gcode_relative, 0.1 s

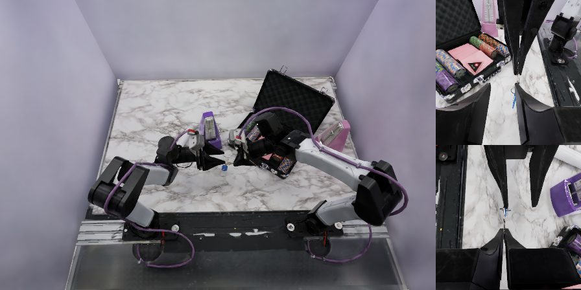R 202 -13 156, -4 83 -56, 100 2 -4, 2. L 224 38 163, 7 -100 2, -99 -7 9, 35. Camera -171 60 941, 50 -1 -87, -2 -100 0

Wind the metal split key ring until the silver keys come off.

T1 G91 G1 X-0.3 Y-0.3 Z-1.0 A-0.1 B0.0 C0.0 S0.0
T2 G91 G1 X-1.2 Y-0.7 Z1.2 A0.1 B-9.2 C-0.3 S35.5
